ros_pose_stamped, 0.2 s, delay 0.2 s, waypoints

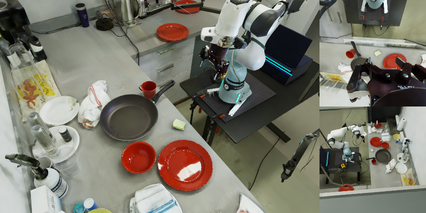R 329 87 330, 13 -9 -99, -6 99 -9, 85. Camera 914 625 985, -34 -56 -76, -85 52 0
pose: {position: {x: 0.3294, y: 0.0869, z: 0.3298}, orientation: {x: -0.034, y: 0.996, z: -0.045, w: 0.063}}
gripper: {position: 0.0853}

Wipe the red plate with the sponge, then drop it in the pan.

pose: {position: {x: 0.3459, y: 0.0858, z: 0.2994}, orientation: {x: 0.012, y: 0.998, z: -0.043, w: 0.053}}
